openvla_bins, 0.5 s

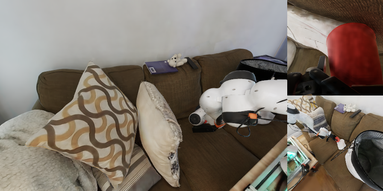R 475 179 1220, 46 10 88, -88 14 45, 84. Camera 855, 6 -82 -56

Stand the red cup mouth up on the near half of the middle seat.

127 128 129 129 128 128 82
